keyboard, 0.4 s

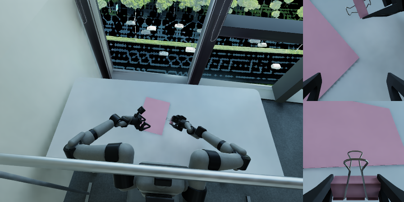R 174 1166 540, -66 56 49, 38 -32 87, 50. L -13 1111 495, 80 59 12, 43 -41 -81, 77. Camera 1259, 2 85 52, 100 -2 0

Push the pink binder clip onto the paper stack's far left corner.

R> a26 r11 w6 i5 x11 L> d19 f2 w15 k2 q8 l10 x1
